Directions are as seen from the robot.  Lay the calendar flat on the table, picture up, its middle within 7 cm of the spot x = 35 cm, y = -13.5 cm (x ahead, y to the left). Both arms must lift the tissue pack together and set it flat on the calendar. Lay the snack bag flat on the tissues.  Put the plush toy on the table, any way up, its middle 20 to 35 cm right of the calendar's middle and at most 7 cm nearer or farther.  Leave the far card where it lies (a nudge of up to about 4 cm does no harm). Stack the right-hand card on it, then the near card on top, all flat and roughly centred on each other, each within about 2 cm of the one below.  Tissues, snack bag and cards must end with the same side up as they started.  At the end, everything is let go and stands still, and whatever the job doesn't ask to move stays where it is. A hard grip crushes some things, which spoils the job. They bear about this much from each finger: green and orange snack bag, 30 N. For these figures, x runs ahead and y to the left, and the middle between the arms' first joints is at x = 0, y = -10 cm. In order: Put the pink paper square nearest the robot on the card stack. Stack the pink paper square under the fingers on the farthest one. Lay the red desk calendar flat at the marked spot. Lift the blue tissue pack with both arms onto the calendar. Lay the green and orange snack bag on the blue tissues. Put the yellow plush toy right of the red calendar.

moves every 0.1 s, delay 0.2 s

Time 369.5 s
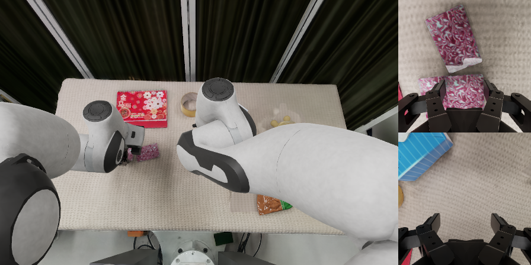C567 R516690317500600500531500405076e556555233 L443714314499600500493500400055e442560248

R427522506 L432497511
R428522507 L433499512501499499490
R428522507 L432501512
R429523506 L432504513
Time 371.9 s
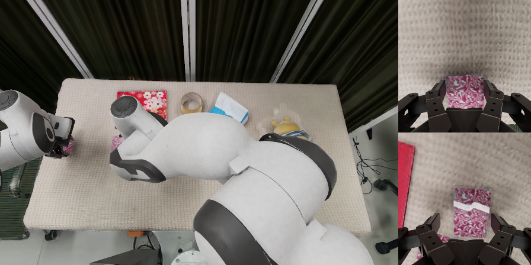C567 R463714319500600500532500405076e531580255 L390713320500600500495500400055e422565251

R500502499
R500505498500502500500
R500507498
R500508497500504500500
R500510497500504500500
R500511497500503500500
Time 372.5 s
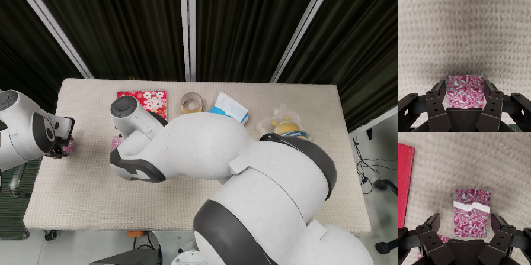C567 R463714319500600500530500405076e531580255 L390713320500600500495500400055e422565251

R499511497
R499511498
R499511499
R498511500
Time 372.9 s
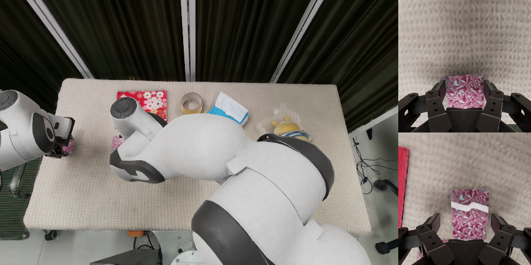C567 R463716318501600500528499404076e530581255 L389713320500600500495500400055e422565251

R498512500
R497512501
R497512501
R496512502
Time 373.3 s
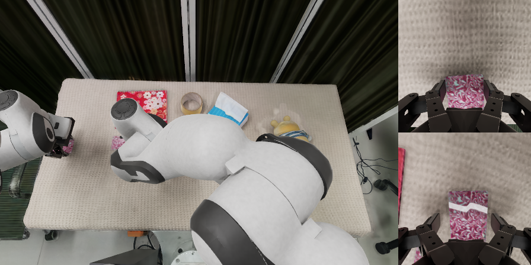C567 R464717318502600499528499404076e530581255 L389713320500600500495500400055e422565251

R496512502
R496513502
R496515502
R496516502
R496517501
R496518501
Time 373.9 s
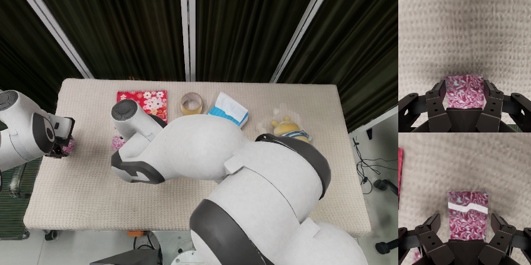C567 R464718318502600499528499404076e529582256 L390713320500600500495500400055e422565251

R500500500500500500500
hold
hold
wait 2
R501498498
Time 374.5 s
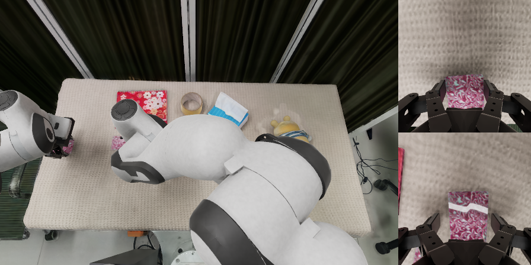C567 R464718318502600500528499404076e529581256 L390713320500600500495500400055e422565250

R501495495
R501495495
R501496495
R501496495
R502496495
R502497495500500500460
R502497496500500500460
R502497496500500500462
R503500494499500500478
R502502494499500500484
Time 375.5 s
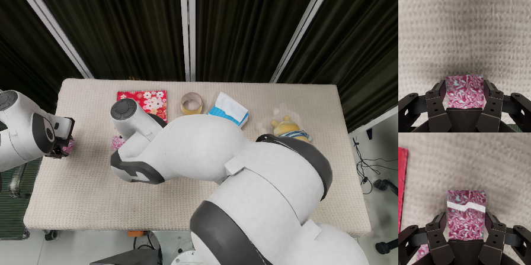C567 R464716318502600500528500404055e530581255 L390713320500600500495500400055e422565250

R500501497499500500484
R499501499500500500484
hold
hold
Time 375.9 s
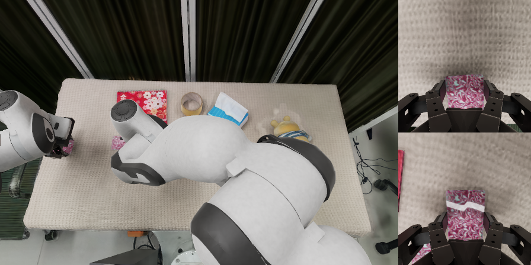C567 R464716317502600500528499404053e530580254 L390713320500600500495500400055e422565250

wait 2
R499493500
R499485500
R499485500
R500486500
R500490501
R501493500
R501495501
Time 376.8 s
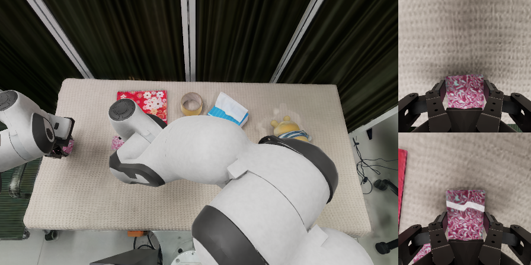C567 R464714316502600500528499404053e530579254 L390713320500600500495500400055e422565250

R500495501
R500495501
R500496501
R500497501
hold
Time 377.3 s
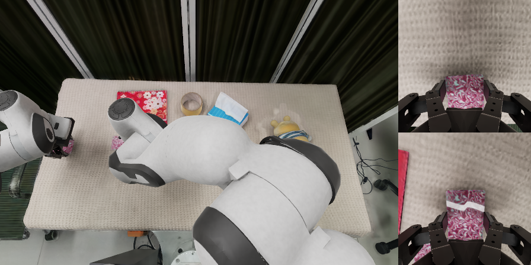C567 R464713317503600500528500404053e530578253 L390713320500600500495500400055e422565250

hold
hold
hold
hold
hold
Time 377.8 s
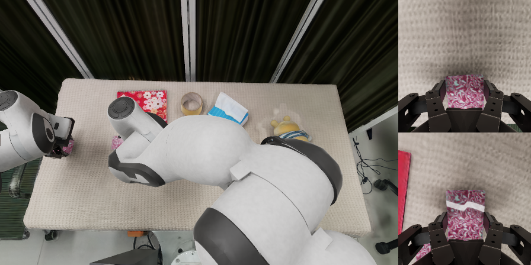C567 R464712317503600500528500404053e531578253 L390713320500600500495500400055e422565250

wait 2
R491501503499503501490
R482501507500506501490
R467501514500511501490
R453502521501515501490
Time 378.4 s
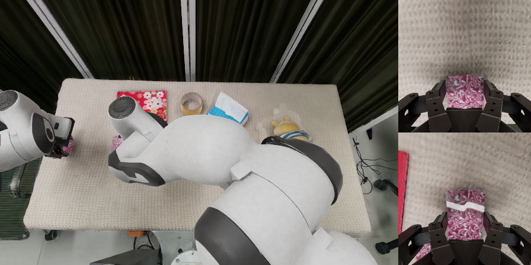C567 R464712316502600499526499404053e530578253 L390713320500600500495500400055e422565250

R441504525501517500490
R435508528501519500490
R440511528501517500490
R448512528501516500490
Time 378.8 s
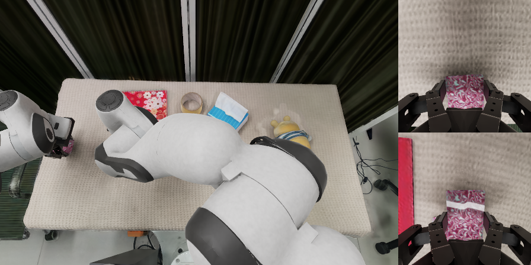C567 R453709319500600499512499401053e527582254 L390713320500600500495500400055e422565250

R464516524502511499490
R476517520502507499490
R486518514502504499490
R491516510502502499490
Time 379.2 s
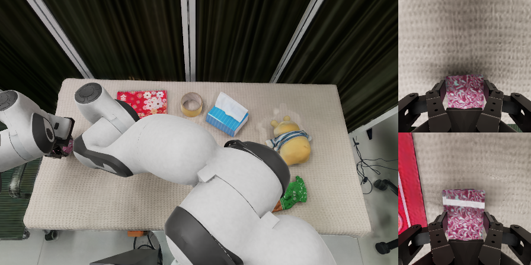C567 R440711324499600498498498400053e520592256 L390713320500600500495500400055e422565250

R494512508
R494508507
R494505507502501499524
R494504506502501499524
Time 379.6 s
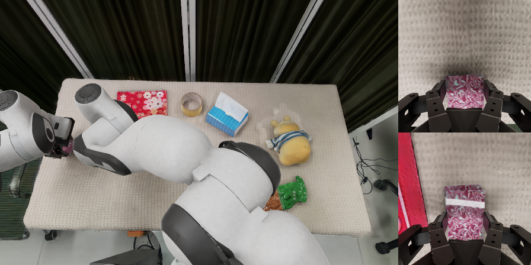C567 R438714326499600498496498400053e518596258 L390713320500600500495500400055e422565250

R495504506502501498524
R495505506502501498514
R496505505
R496504503
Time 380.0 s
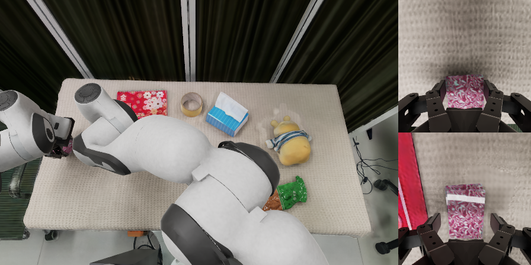C567 R438714326499600498496498400075e518597257 L390713320500600500495500400055e422565250

R498503502
hold
R502499501
R502498501
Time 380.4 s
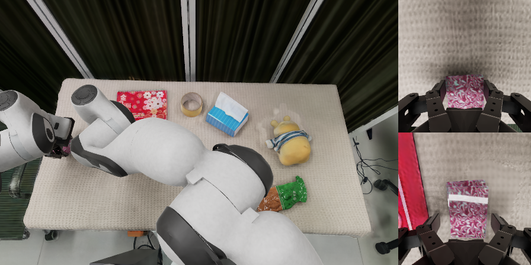C567 R436716327500600500495500400076e516599257 L390713320500600500495500400055e422565250

R502498500
R501498499
R501498498
R501498498
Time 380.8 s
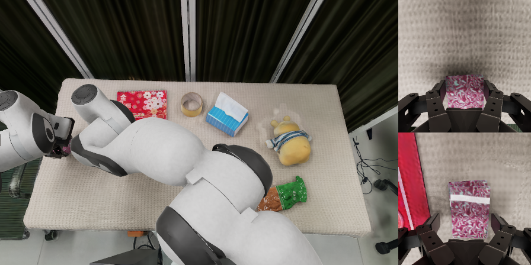C567 R437716328500600500495500400076e516599257 L390713320500600500495500400055e422565250

R502487499
R503475500
R516465511500499501460 L508500501
R530459521500498501460 L517500502
R547466533499496502460 L533500504
R559476539499495502460 L547500505
R564486541498494503469 L558499506
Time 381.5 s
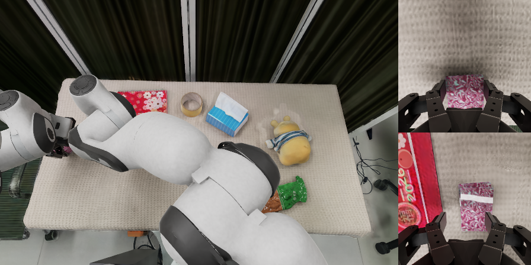C567 R440707333500600501495501400051e519595257 L391713320500600500494500400055e423565251

R564491539498494503479 L562497506
R560492538499493503494 L562495505
R556491537499493503500 L561493504
R553492536499493503500 L559491503
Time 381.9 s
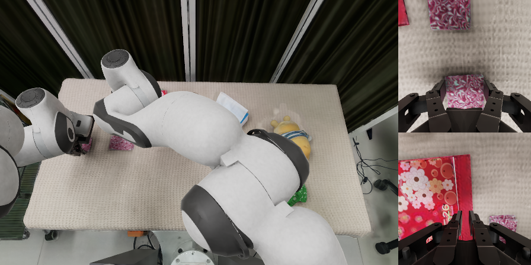C567 R459702348499600501498501400012e528591262 L408714323501600499494500400054e428565252

R552494537499493504500 L558490502
R544505533499494503500 L557490502
R536516529499495503500 L556490502
R519528519499496503500 L548491501
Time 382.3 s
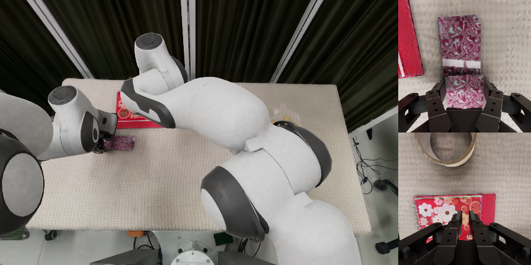C567 R477700361497600501503501400012e535591266 L426715326502600499494499400054e435564254

R505538511499496503500 L540491501
R495531506500497503500 L526495500
R491521505500497503500 L514499500
R492509505501497503500 L505501500
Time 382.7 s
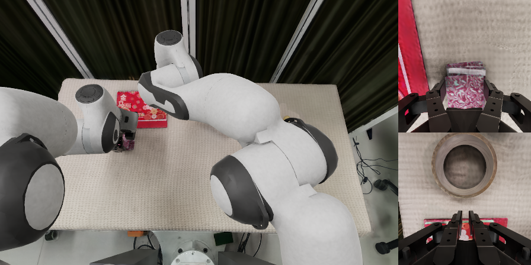C567 R487706366497600499504499400012e539594270 L442714327502600499494499400054e441564254

R493501506501497503500 L500504499
R495499505501497502500 L499504499
R496500504501498502500 L499504499
R497502503 L499503499500499502531
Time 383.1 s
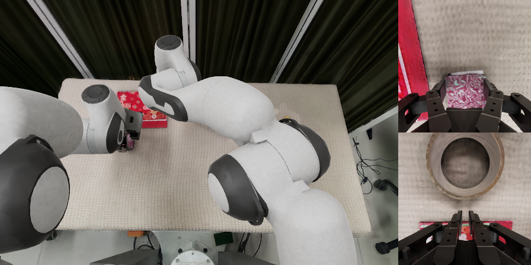C567 R486710366496600499505499400012e539597271 L445715327502600500494500400054e442564254

R498503502 L499501499500499502531
R499503502 L499500500501499502531
R500503501 L499500500501499502520
L499500500501499502508
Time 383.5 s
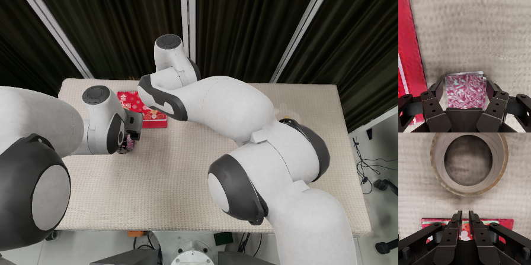C567 R485709367495600499507499400012e539598271 L445715327502600499495499400071e442565255

hold
hold
hold
hold
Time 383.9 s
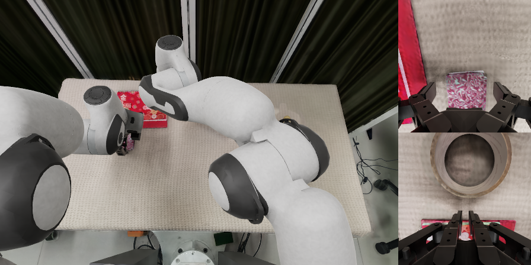C567 R485710367495600499507500400012e539598271 L444715327500600500496500400085e442565255

hold
hold
hold
hold
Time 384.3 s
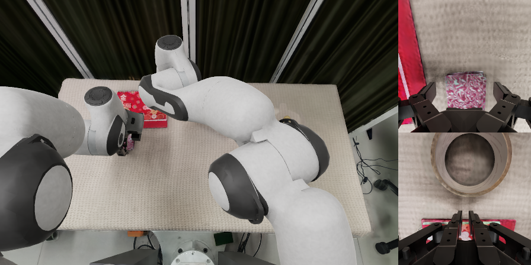C567 R485710367495600499507500400012e539598271 L444716327500600500496500400085e443564254

hold
L500489500
L500479501
L492470515500499498500
L483463528499497496500
L473470544498496494500
L467480556498495492500
L467493563499495490500
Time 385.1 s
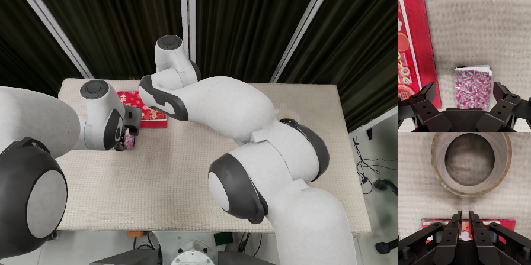C567 R485710367495600499507500400012e539598271 L442710331500600501497501400085e442563253

L470504566498495489500
L476515564498495488500
L480521562498495487500
L488526550499497489500
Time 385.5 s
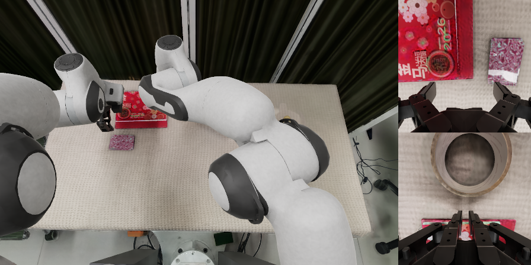C567 R485710367495600499507500400012e539598271 L430704345503600502503502400085e437566256

L495529538499499491500
L502521524499500493500
L508511515499501493500
L509501510499501493500
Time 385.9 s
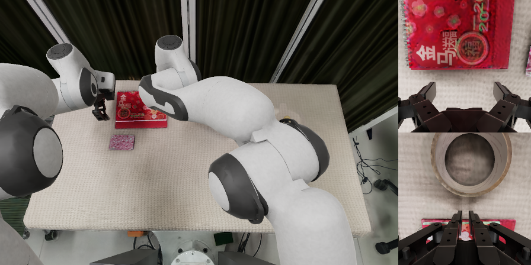C567 R485710367495600499507500400012e539598271 L422711359508600502508501400085e431576266

L509495507500501493500
L508493506500501494500
L508494504500501494500
L506495503500501495500
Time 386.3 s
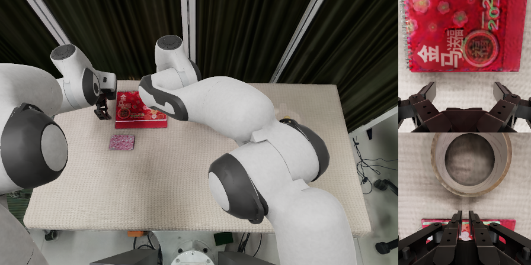C567 R485710367495600499507500400012e539598271 L422715362509600501508501400085e431580269

L504497502500500496500
hold
hold
hold
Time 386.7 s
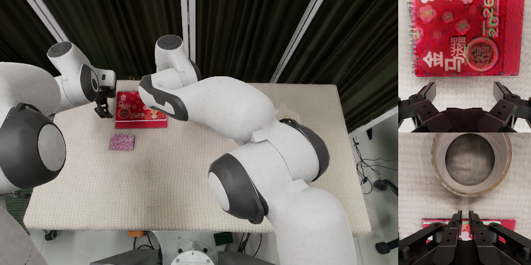C567 R485710367495600499507500400012e539598271 L424713363513599501507500400085e430580269

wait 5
R499503501 L499504500
R499506502 L498507500
R498508502 L498509501
R498510503500499500500 L497508502
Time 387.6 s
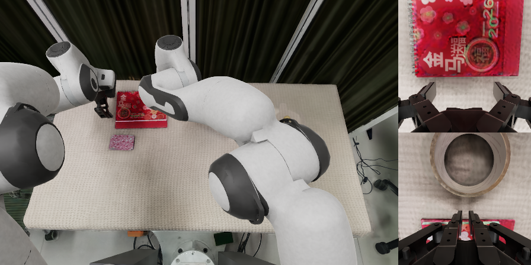C567 R485710367495600499507499400012e539598271 L424713363514599501507500400085e430581269

R497513504 L496507503
R496514505 L496505505
R496514506 L496505505
R495514507 L496505505
